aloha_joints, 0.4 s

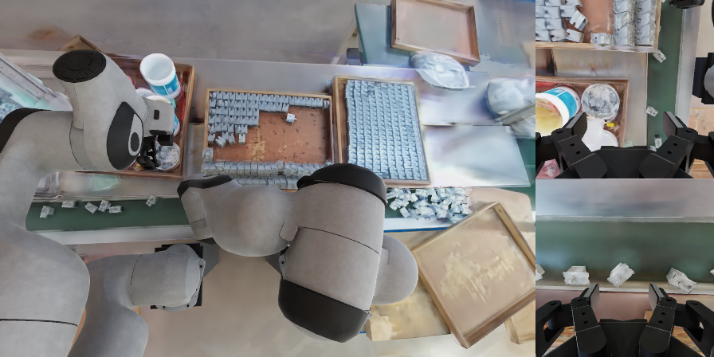R joints 40 10 28 -151 135 204 63, 209 -10 78, 21 -4 -98, -2 100 -5, 56. L joints 0 -41 0 -153 0 112 45, 331 229 315, 0 0 -100, -100 -1 0, 85. Camera 82 0 960, 24 -11 -96, -3 -99 10
[0.000, -0.709, 0.000, -2.675, -0.001, 1.963, 0.779, 1.00, 0.693, 0.173, 0.491, -2.637, 2.360, 3.565, 1.097, 0.66]

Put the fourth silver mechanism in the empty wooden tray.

[0.000, -0.709, 0.000, -2.675, -0.001, 1.963, 0.779, 1.00, 0.704, 0.202, 0.478, -2.621, 2.344, 3.584, 1.109, 0.66]
